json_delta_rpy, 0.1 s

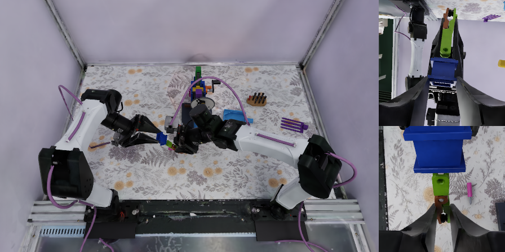R 195 63 158, 7 81 -59, 100 -9 0, 18. L 201 135 229, -17 -74 -65, 98 -15 -9, 35. Camera -192 20 958, 51 0 -86, -1 -100 0

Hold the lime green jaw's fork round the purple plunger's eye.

{"right": {"position": {"x": 0.1, "y": 0.1, "z": 0.4}, "grip": 0.07}, "left": {"grip": 0.28}}
